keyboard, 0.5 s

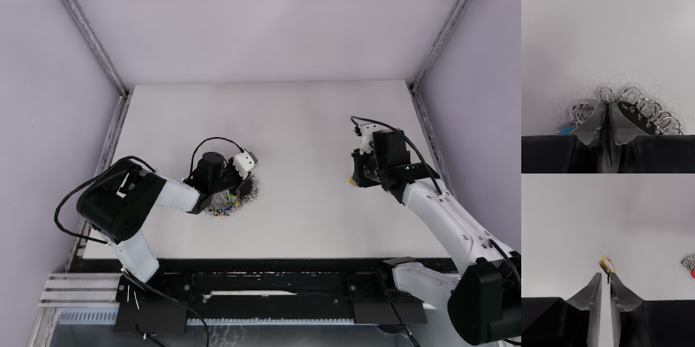R 254 724 400, -14 77 62, 98 0 21, 3. L -65 819 450, 68 48 55, 56 15 -82, 2. Camera 853, -3 87 49, 100 3 0

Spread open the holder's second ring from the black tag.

R> x3 L> d1 q11 j1 x2
